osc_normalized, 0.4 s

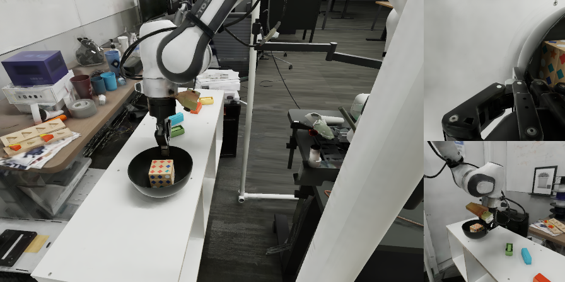R 627 135 50, -3 24 -97, -14 96 24, 5. Camera 417 652 497, 11 -79 -60, -99 -14 0

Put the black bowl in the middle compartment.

[-0.215, 0.001, 0.122, -0.010, 0.004, -0.057, 1.00]
